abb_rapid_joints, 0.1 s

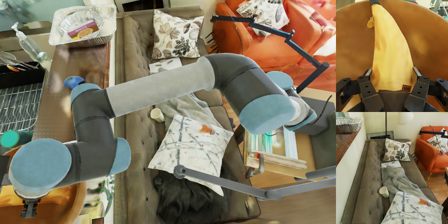R joints -146 -39 38 -123 -99 12, 724 607 697, 55 18 -82, 33 -94 2, 62. Camera 364 574 1199, 10 -48 -87, -98 -21 0
MoveAbsJ [-145.7,-39.3,37.6,-122.6,-99.5,12.0], vmax, fine, tool0;
g_MoveTo 62.4;

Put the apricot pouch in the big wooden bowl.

MoveAbsJ [-146.3,-37.1,36.1,-120.1,-97.8,10.6], vmax, fine, tool0;
g_MoveTo 22.5;
